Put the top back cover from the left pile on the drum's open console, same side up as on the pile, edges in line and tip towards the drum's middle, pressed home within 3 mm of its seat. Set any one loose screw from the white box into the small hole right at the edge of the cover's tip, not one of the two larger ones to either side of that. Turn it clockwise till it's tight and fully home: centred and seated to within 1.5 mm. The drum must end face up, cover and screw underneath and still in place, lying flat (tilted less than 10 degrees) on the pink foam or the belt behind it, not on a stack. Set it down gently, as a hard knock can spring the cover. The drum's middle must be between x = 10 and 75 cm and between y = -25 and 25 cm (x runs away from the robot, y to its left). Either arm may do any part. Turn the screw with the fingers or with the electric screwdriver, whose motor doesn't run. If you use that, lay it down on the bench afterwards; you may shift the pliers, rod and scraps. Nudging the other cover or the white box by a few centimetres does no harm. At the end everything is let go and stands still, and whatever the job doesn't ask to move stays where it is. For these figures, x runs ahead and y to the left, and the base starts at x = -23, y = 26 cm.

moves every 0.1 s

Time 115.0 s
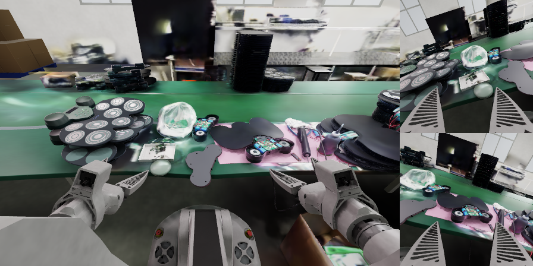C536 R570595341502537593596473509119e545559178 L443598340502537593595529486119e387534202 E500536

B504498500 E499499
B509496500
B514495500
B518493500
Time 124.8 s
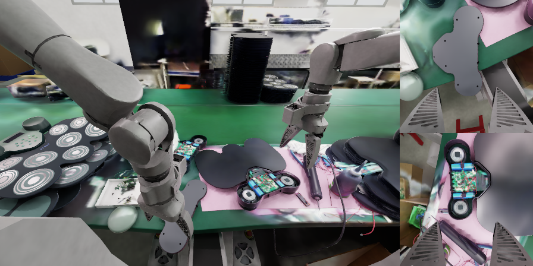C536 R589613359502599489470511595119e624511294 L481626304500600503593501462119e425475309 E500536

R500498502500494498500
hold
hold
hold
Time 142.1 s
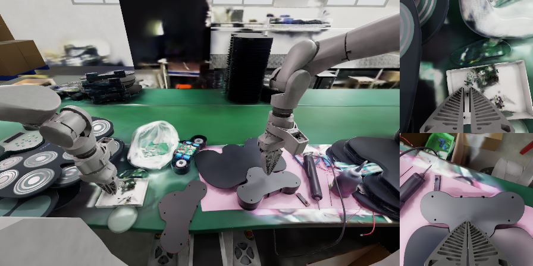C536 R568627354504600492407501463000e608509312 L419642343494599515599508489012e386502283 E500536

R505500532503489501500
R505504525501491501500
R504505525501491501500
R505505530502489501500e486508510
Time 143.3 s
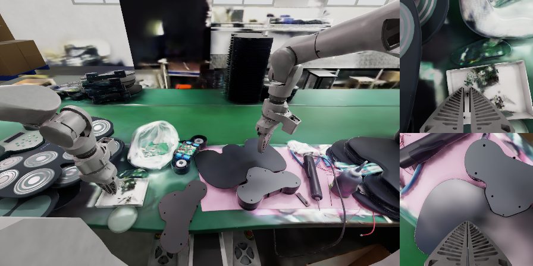C536 R572629385500600502425501434000e596513320 L419642343494599515599508489012e386502283 E500536

R502500514502496500500
R502501511501497500500
R502502508
R502503506500498500500
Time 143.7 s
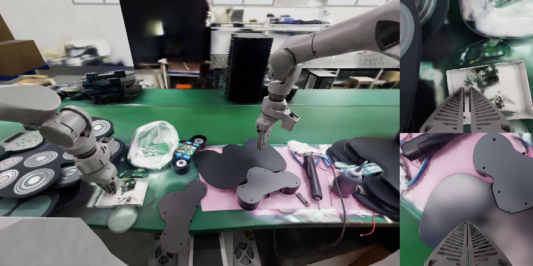C536 R573629390499600503427502431000e594513321 L419642343494599515599508489012e386502283 E500536

R502503505e496497502
R502502505501498500500e496497501
R499498508
R500499507501498500500
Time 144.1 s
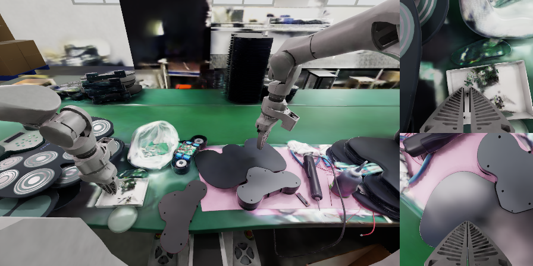C536 R573629391499600504429502430000e593512321 L419642343494599515599508489012e386502283 E500536

R502501504
R501502501
R502502500
R502502500
R502502500
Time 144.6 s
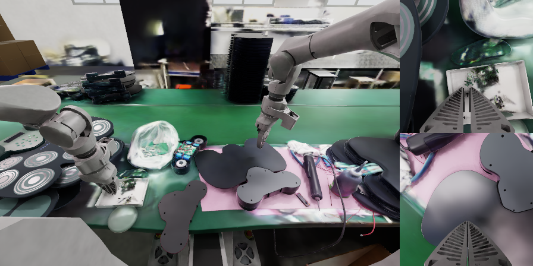C536 R573629392499600504429502429000e593512321 L419642343494599515599508489012e386502283 E500536

hold
hold
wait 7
L501500501
L500500501500500499488
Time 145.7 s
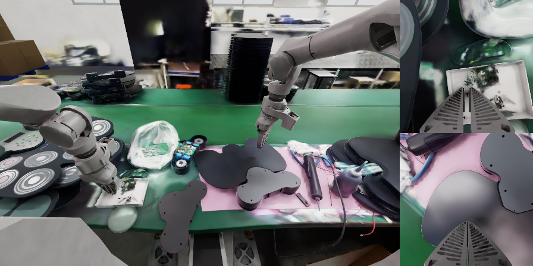C536 R574629392499600504429503429000e593513321 L419642343494599515599508489008e386502283 E500536

L500500501500500499488
hold
hold
hold
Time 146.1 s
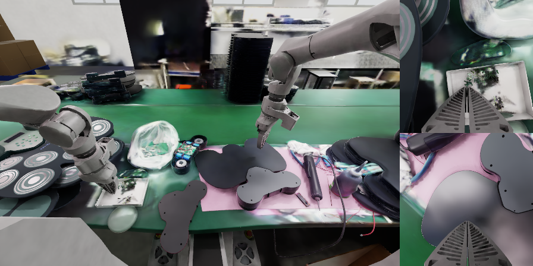C536 R574629392499600504429503429000e593513321 L419642344494599515599507490004e386502283 E500536

hold
hold
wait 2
L503482498
L506463495
